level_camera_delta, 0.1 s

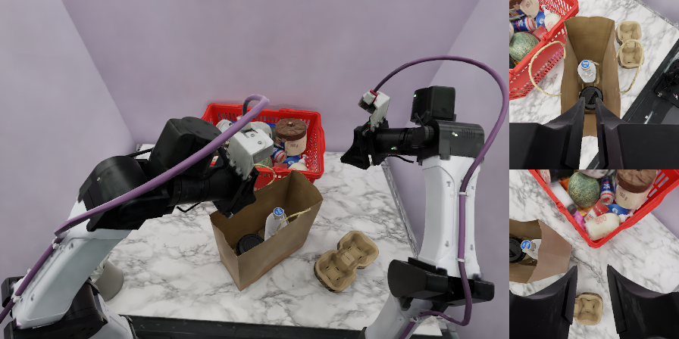R 244 457 442, -59 54 60, 71 1 70, 40. L -7 416 285, 70 55 47, 56 0 -83, 14. Camera 833, 0 76 65, 100 -1 0

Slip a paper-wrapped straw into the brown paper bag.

R500500500500500500501 L501502502500499500499
